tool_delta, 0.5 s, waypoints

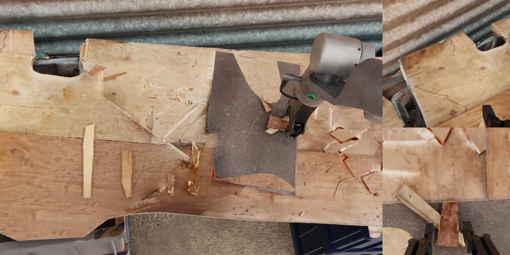R 272 819 366, 0 100 4, -14 4 -99, 33. L -424 648 302, 33 57 76, 92 -1 -39, 72. Camera 845, 9 92 39, 100 -10 0

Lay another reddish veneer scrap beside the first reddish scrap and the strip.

R501500514500500500501
